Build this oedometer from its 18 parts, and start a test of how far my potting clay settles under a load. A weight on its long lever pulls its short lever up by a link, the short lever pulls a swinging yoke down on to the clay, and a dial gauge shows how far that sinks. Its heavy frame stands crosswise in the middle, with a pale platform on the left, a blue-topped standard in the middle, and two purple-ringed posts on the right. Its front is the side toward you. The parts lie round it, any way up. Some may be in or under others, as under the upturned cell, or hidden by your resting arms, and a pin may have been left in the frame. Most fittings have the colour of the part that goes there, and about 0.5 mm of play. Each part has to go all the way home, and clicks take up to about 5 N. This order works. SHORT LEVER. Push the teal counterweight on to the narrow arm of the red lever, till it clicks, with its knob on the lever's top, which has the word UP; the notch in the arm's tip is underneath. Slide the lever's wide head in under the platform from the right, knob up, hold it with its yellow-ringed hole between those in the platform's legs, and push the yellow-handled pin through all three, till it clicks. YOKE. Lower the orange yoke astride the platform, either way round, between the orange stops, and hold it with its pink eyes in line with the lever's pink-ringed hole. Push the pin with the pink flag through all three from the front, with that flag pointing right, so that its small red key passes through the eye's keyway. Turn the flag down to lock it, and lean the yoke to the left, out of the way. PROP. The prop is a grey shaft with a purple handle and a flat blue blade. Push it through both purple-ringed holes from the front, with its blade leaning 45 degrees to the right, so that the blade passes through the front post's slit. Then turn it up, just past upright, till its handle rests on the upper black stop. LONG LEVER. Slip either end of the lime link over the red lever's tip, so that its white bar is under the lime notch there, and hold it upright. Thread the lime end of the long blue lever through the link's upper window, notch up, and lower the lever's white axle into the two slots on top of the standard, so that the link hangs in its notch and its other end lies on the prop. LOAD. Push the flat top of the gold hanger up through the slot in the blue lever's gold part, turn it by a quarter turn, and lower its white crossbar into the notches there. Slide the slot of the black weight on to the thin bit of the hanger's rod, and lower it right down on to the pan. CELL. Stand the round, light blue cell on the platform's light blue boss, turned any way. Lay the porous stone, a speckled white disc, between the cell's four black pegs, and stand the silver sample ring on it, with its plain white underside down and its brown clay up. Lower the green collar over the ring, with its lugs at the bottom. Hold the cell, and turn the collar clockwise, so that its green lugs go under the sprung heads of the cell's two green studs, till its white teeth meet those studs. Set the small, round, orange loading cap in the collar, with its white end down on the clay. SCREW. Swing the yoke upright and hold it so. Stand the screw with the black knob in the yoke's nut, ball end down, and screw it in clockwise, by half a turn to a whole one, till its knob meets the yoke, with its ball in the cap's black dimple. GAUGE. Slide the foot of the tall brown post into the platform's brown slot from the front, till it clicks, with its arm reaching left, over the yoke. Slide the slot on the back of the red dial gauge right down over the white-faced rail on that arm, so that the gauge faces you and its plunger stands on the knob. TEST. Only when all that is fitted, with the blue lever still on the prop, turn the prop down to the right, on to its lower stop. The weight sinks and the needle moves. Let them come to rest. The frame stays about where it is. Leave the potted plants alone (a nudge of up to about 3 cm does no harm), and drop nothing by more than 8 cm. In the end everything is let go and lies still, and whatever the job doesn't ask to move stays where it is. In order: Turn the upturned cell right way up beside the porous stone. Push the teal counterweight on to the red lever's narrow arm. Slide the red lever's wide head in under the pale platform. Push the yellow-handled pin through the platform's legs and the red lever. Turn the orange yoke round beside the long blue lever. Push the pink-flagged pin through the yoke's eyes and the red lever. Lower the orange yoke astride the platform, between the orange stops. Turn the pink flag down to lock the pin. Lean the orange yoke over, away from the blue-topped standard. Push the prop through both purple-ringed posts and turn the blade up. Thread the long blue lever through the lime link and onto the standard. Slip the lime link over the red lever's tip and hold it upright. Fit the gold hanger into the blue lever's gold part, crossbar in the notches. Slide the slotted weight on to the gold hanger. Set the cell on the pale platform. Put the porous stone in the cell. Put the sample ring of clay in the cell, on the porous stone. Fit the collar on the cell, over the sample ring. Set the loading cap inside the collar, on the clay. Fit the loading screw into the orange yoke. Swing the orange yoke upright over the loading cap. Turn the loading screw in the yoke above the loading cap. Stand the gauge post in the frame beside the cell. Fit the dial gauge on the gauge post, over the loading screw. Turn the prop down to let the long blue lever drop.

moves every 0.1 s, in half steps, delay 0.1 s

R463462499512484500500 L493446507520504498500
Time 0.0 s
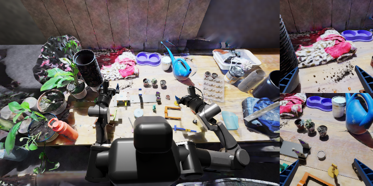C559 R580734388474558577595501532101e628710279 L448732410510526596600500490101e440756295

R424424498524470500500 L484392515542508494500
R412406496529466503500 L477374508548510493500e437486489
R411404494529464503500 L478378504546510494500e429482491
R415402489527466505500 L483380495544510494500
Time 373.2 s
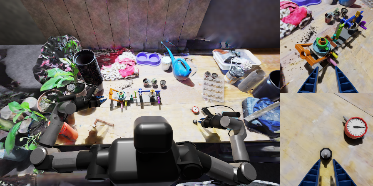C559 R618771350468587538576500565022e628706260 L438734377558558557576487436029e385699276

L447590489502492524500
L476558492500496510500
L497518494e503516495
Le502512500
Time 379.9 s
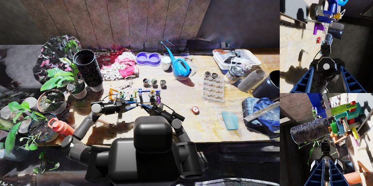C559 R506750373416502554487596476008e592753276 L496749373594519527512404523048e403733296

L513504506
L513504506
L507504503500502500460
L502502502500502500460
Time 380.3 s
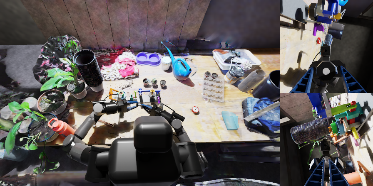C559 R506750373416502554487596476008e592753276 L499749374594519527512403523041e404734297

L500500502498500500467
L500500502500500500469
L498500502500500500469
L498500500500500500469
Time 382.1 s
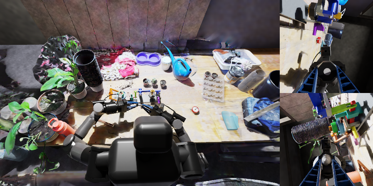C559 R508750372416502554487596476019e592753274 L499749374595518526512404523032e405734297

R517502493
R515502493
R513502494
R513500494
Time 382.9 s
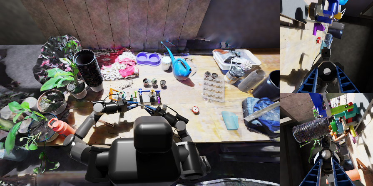C559 R512750369416502554487596476019e594751271 L499749374595518526512404523032e404733298

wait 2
R456492472498482500500 L470480524512510518490
R411482445496466501500 L438458548523520536490
R392474434496458501500 L423436569530520543490
R394472432498456500500 L425438567529520546490
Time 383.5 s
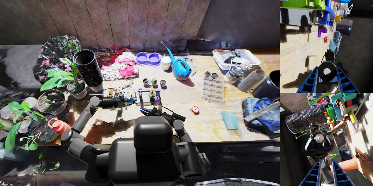C559 R501748362408503540490595471019e594751276 L490745379592533520531406512032e403724306

R399472427500456498500 L425438565527518546490
R404472422500454498500 L423436567525516546490
R409468415501452496500 L419438566523514549490
R411464415503452493500 L418436564523512549490
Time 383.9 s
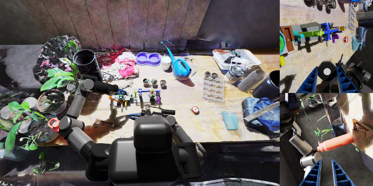C559 R481743346400505508502595468019e590751291 L473735392579560516562422490032e405705320

R415458414508448488500 L407446550521510547490e536422540
R417454414511446484500 L401458537519508547490e527432524
R417442428519450480506e411448626 L397482513517504548490
R418436440526452477506e394424629 L389496494517502548490
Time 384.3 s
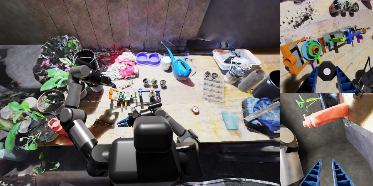C559 R464735328405515472523594476021e579745313 L452727401554581522584451476032e410690326

R415428459538460477500 L385516474513500548490
R412428474546468475500 L390526465511496547490
R416444487553478476500 L391530463508494543490
R420460495557486479500 L391530463508490543490
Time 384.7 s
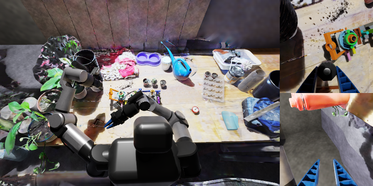C559 R447723321420542457543590509025e558725335 L428730396523592531596485475032e401685317

R431486511558494483500e431372533 L437518479505494526490
R441506523558498485500e446384518 L486508492501500506490
R460530548562500484500
R469538554561500487500
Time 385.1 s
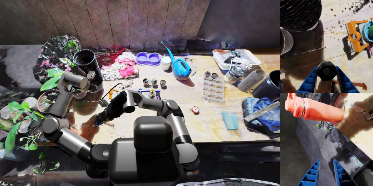C559 R434722325428566477552573545025e544702341 L417733392508594534598500478032e396684311

R481550564559502487500
R489556575559502487500
R503560585556500486500e496464501
R512562589556498486500e502470502
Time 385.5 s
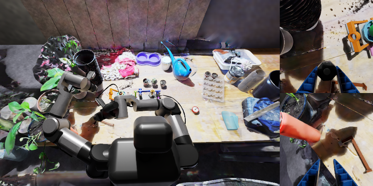C559 R431733340435575509558542569025e539694341 L417733392508594534598500478032e396684311

R528560607560498483500
R535560601556494482500
R541558600556492482500
R547558599553492480500
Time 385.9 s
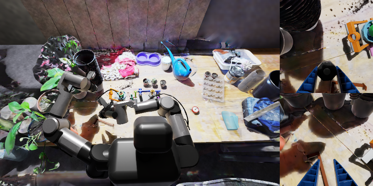C559 R436744361443572539559503581025e540691341 L417733392508594534598500478032e396684311

R556558593551490476500
R559554591551488476500
R552556582548486475500
R546562573544486476500
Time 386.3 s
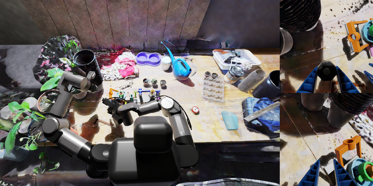C559 R446755381449561561549462579025e544694342 L417733392508594534598500478032e396684311

R526538540524494487500
R510518508503500495500
hold
hold
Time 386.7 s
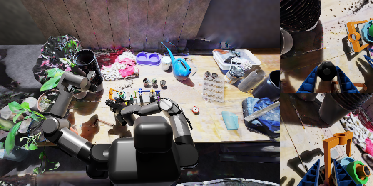C559 R451762389451556567542447574025e545697343 L417733392508594534598500478032e396684311

R496498499
R496498499
hold
hold
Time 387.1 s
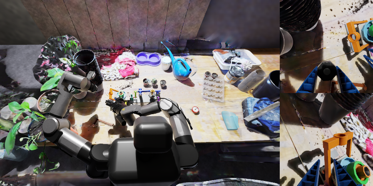C559 R451761388451556567542447574025e545697342 L417733392508594534598500478032e396684311

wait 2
R495506507
R491510516502498500500
R491512516
R496510511
R497510507
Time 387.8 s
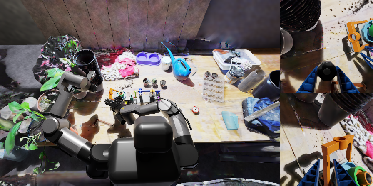C559 R449762391450555567542447574025e543698342 L417733392508594534598500478032e396684311

R498512509
R496512509
R499508504
R499510504
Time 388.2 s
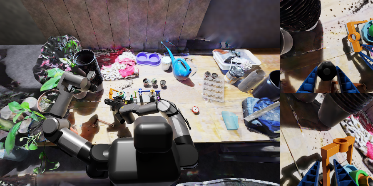C559 R448763393450555568541447574025e542699341 L417733392508594534598500478032e396684311

R497512507
R499510504
R502506500500500500475
R502504500500500500475
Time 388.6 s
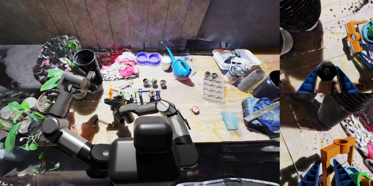C559 R447764394450555568541447574019e541700341 L417733392508594534598500478032e396684311

R502504500498500498487
R502504500498500498487
R502504500500502500487
R502504500
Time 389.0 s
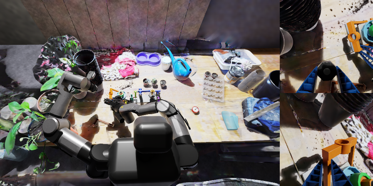C559 R447765394450555567541447574014e541700341 L417733392508594534598500478032e396684311

R502504500
R502504500
hold
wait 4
R508494501499500514490
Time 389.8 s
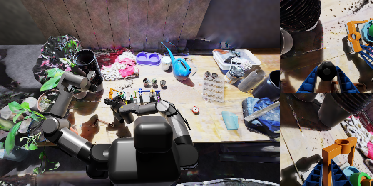C559 R447765394451555568541446574014e542700341 L417733392508594534598500478032e396684311

R516486499497500529490
R520482500498500533490
R520484500498500533490
R522486500498502533490
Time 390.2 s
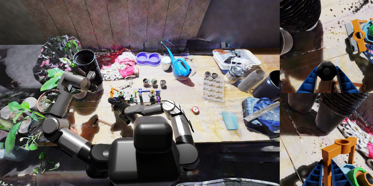C559 R449762394441545567551456574014e551705342 L417733392508594534598500478032e396684311

R524486500498502533490
R524488500498500533490 L542494506490482492490
R525488502496500533490 L584486515478462482490
R527490501496502533490 L605490519477458484490
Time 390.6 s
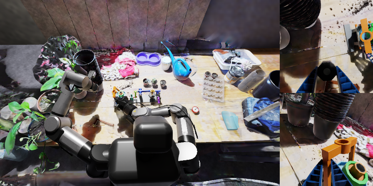C559 R454758394432530567560471574014e563716340 L423732393509595529599494489032e400684315

R527492501498502533490 L601496518478456490490
R529494501498500533490 L596502515479456496490
R529494503498500533490 L590504512480454502490
R529496503498502533490e527576438 L579506512485452509490e581474544
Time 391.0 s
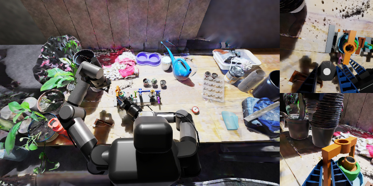C559 R459756394426513566565487575014e572728333 L443732396508598516596488526032e415683329

R529498503498502533490e518576432 L573508511490450514490e582470536
R519502505498502521490 L557506514497452519490
R507502503 L550506515500452520490
R500496502 L540506517506452521490
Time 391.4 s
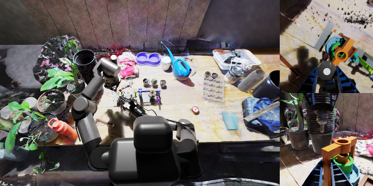C559 R463756394425501566566500575014e575739323 L457734399493599511579499561032e431679337

R500496502 L534504518512454522490
R500496502 L526508520518456521490e556486508
R500496502 L522512522522456520490e556488504
L508506513513478514490
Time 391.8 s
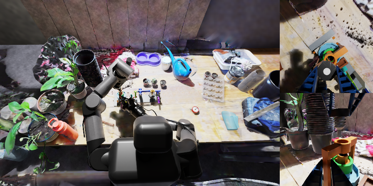C559 R463756394425501567567500575014e575739323 L463736403474595515551501586032e444678340

L503500504
hold
hold
hold
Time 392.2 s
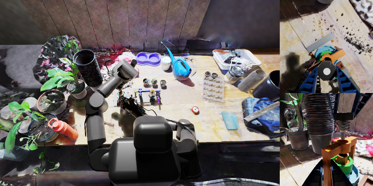C559 R463756394425500567567500575014e575739323 L464737404469594517547500588032e448677340

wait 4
R502500500 L500506500
L502512500
L502514500498502502490
L502514500
L502514500e500492498
L502514500500502500490e498490498
